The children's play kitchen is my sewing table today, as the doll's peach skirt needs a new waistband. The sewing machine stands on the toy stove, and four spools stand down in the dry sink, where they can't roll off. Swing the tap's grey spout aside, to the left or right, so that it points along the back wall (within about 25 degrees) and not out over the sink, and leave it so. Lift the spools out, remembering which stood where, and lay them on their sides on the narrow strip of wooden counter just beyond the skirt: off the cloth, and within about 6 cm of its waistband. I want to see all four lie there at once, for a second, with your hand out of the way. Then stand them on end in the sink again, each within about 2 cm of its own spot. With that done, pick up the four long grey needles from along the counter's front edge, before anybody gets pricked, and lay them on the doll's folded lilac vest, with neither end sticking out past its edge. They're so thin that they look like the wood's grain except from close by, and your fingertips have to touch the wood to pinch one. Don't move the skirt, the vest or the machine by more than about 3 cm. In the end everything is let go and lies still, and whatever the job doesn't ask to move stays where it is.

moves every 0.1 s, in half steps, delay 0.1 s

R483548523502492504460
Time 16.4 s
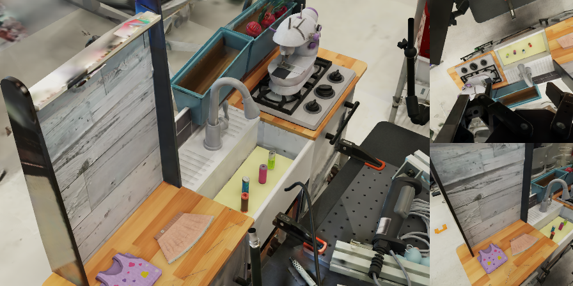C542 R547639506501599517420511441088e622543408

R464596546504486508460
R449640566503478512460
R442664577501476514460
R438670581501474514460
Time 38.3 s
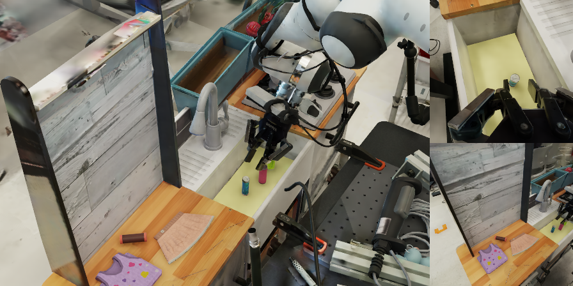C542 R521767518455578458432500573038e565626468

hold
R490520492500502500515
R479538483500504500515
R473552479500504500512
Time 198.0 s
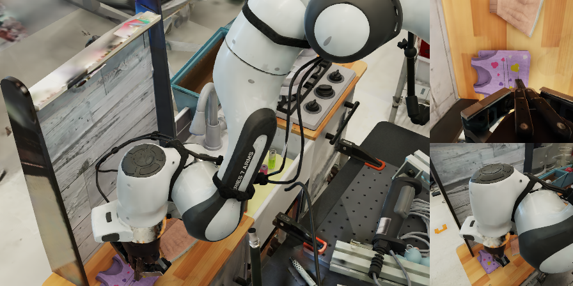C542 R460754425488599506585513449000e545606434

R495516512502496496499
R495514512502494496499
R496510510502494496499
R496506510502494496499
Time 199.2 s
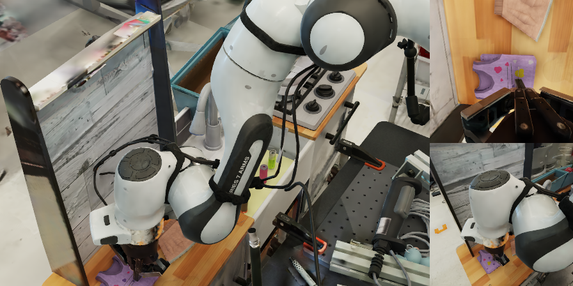C542 R460757427490599507586513451000e545610435

R500500494
R500498494
R500498496
hold
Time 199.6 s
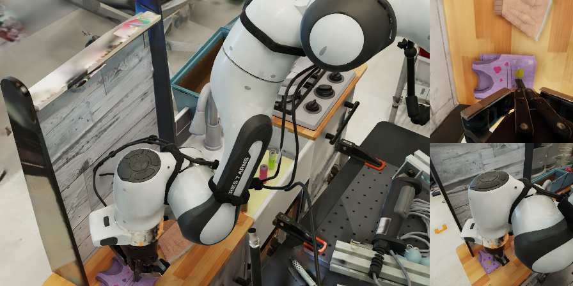C542 R460757427490599507586512451000e545610435

hold
hold
hold
R502498500500500500521
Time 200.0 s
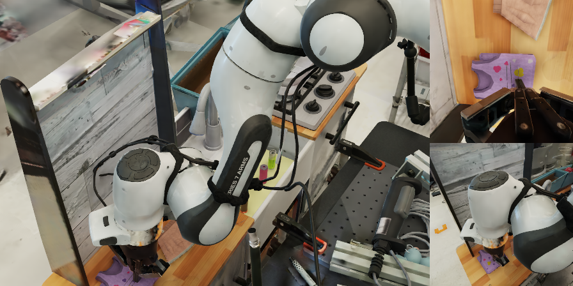C542 R459757426490599507586512451000e545610435

R502498500500500500521
R502498500500500500519
R502498500500500500510
hold
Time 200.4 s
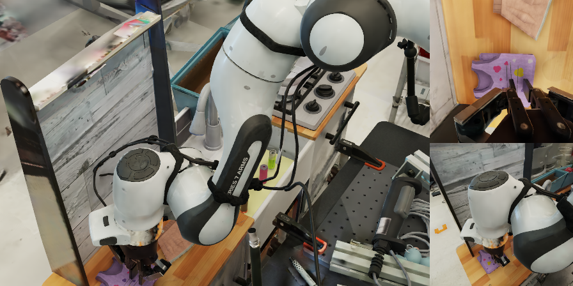C542 R459757426490599506586512450021e545610435

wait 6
R510474506500502500500
R517450515498504500500
R556450545496516498500
R593454571496528496500
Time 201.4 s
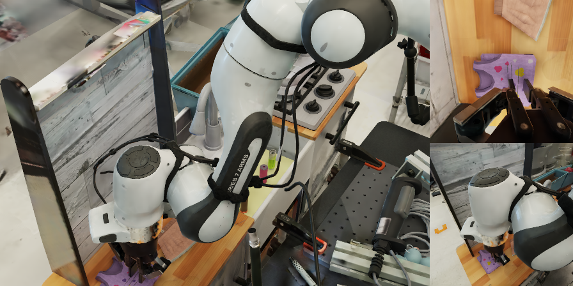C542 R460755427490599506585512449022e546608436

R624466590494536494500
R637476597492542494500
R639478597492544496500
R637480595494544498500
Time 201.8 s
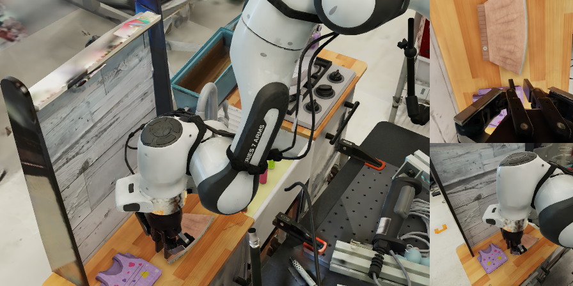C542 R475752441496600504577506437022e551600444

R634478593494544498500
R632476589494544498500
R622480582494544498500
R614486580496542498500
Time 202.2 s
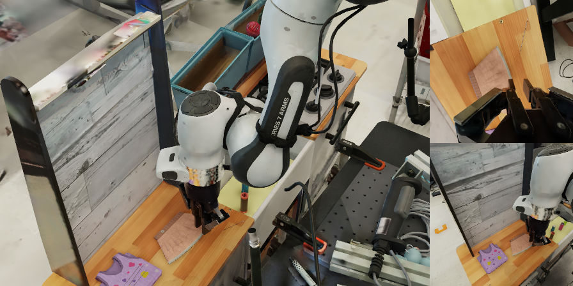C542 R494752457500600501563501423022e559594452

R578488550498530500500
R541488522500520502500
R512486501500512504500
R498486492502508504500
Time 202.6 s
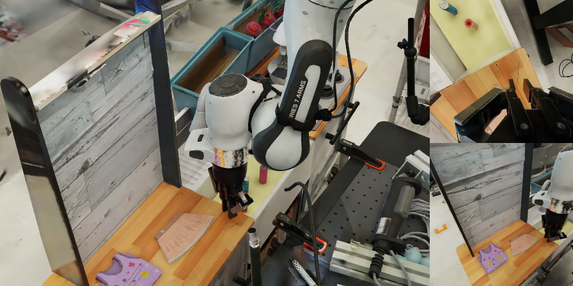C542 R507752466502600499553498415022e565591457

R496486492502506504500
R496486494502506504500
R498488496502506504500
R500492500
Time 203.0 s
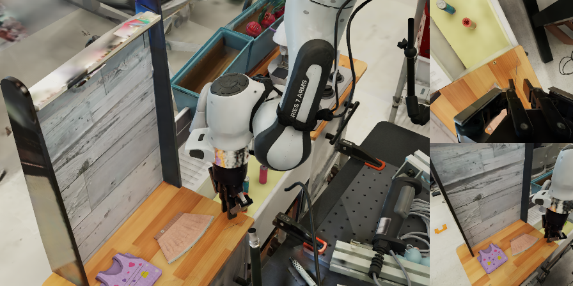C542 R506751465501600499551499414022e565590457

R502496504
R504500504
R502502504
R500504502
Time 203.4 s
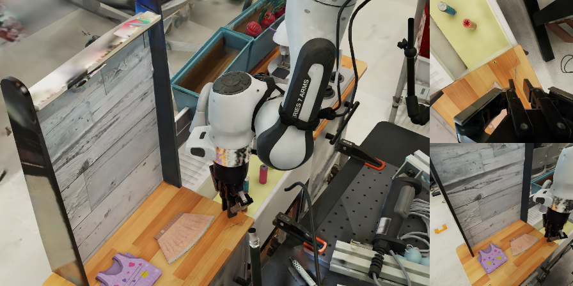C542 R506749465500600500550500413022e565589456

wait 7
R506526500500498500500
R516550501500496500500
R514560501
R508562500
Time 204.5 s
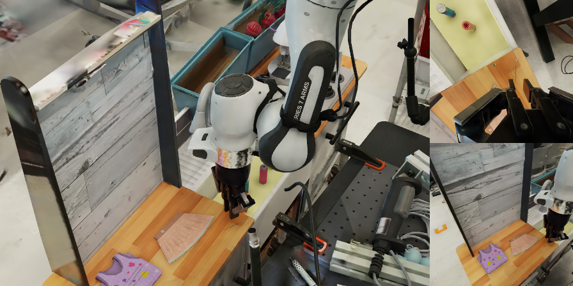C542 R508752465500600500550500413022e564590456

R498552502
R490542505
R488532507
R488526507
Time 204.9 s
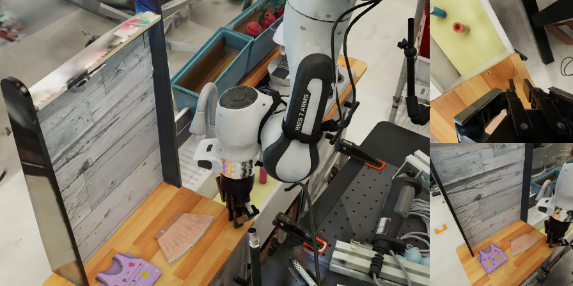C542 R510758464501600499550499413022e562595456

R490522507
R490520507
R492516508
R492514506
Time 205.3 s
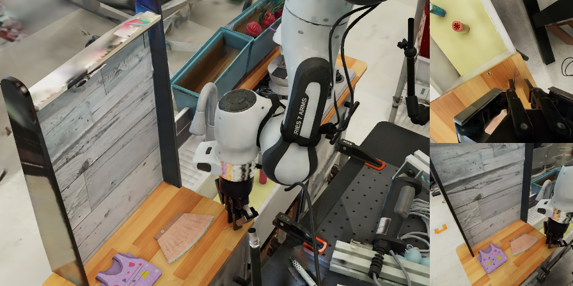C542 R509760464501600499550499414022e561596456

R492514506
R492512506
R494514506
R496514504
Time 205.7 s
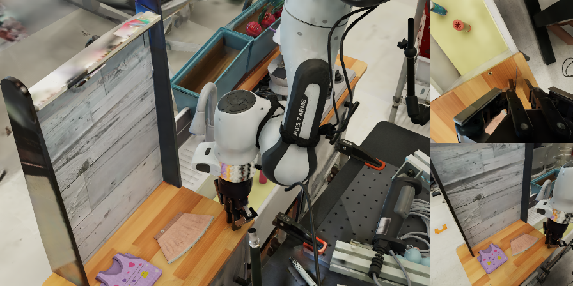C542 R509760465500600499551499414022e561597456

R498510502
R498506502
R498504500
R498504500
